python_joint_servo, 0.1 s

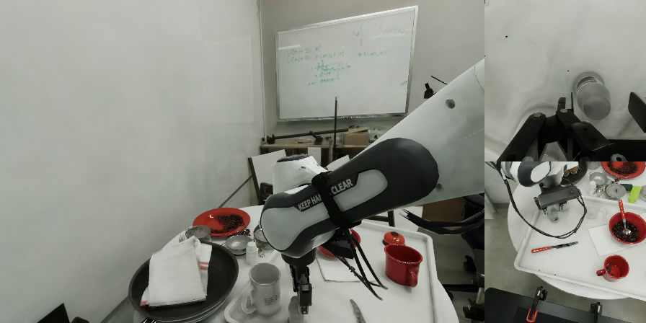R joints -111 -59 123 -113 67 127 -58, 556 133 80, -3 -1 -100, -54 84 0, 56. Camera 392 564 534, 56 -79 -25, -83 -56 -7
arm.servo_j([-1.932, -1.032, 2.140, -1.977, 1.165, 2.223, -1.005])
arm.gripper.move(0.056)

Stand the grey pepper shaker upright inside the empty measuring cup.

arm.servo_j([-1.949, -1.046, 2.161, -1.967, 1.201, 2.259, -1.040])
arm.gripper.move(0.055)
